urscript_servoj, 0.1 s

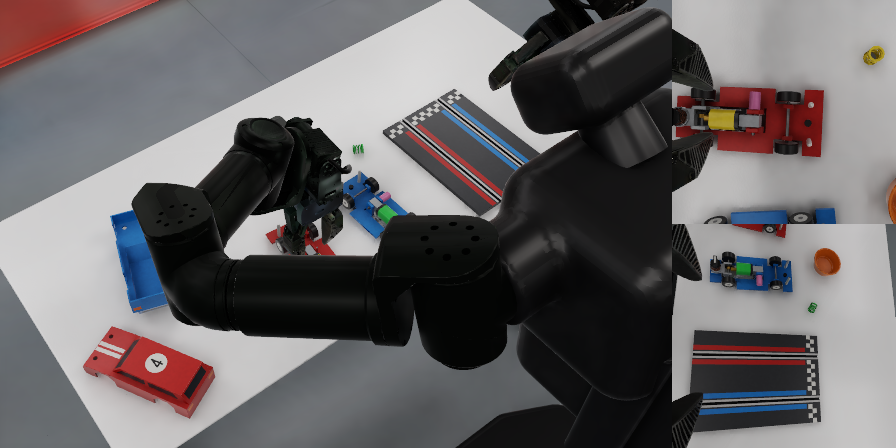R joints -19 -74 9 -124 -150 55 -70, 383 -257 255, 37 21 -91, 8 -98 -19, 96. L joints -79 42 -96 -97 153 31 71, 407 125 83, 4 0 -100, -2 -100 0, 41. Camera -280 566 1170, 51 -36 -78, -59 -81 -1
servoj([-0.3316, -1.2843, 0.1540, -2.1595, -2.6231, 0.9584, -1.2176]) # right
rq_move(0) # right
servoj([-1.3706, 0.7295, -1.6837, -1.6999, 2.6699, 0.5432, 1.2452]) # left
rq_move(145) # left

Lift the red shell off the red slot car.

servoj([-1.3653, 0.7105, -1.6886, -1.6822, 2.6579, 0.5523, 1.2346]) # left
rq_move(148) # left
